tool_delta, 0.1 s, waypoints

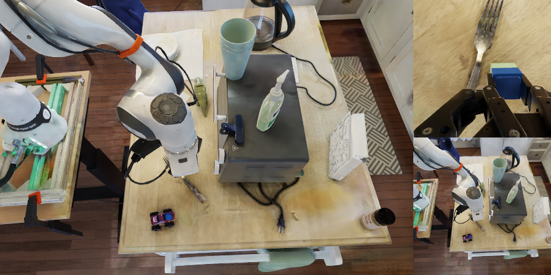R -74 773 293, 3 100 4, 54 -4 84, 32. Camera 832, -2 89 45, 100 2 0

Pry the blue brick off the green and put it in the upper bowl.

R571510466467509487468
